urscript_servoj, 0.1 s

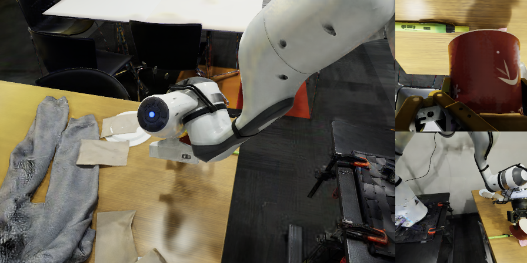R joints 24 54 -29 -98 -31 140 117, 647 -139 97, 0 -67 -75, 100 3 -2, 82. Camera 471 423 683, 17 -67 -72, -97 -25 0
servoj([0.4255, 0.9426, -0.5080, -1.7119, -0.5330, 2.4462, 2.0436])
rq_move(18)

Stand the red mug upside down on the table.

servoj([0.6196, 1.0636, -0.5445, -1.6025, -0.5568, 2.2675, 2.2097])
rq_move(136)
